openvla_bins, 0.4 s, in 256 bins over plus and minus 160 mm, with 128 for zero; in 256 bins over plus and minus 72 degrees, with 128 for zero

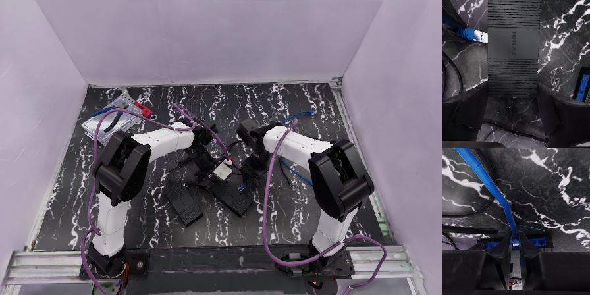R 94 116 886, 1 54 84, 63 65 -42, 10. L -11 128 885, 56 76 32, -64 65 -42, 65. Camera 843, 0 -53 -84

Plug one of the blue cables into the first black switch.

125 129 133 120 116 125 0 129 127 128 128 128 128 118
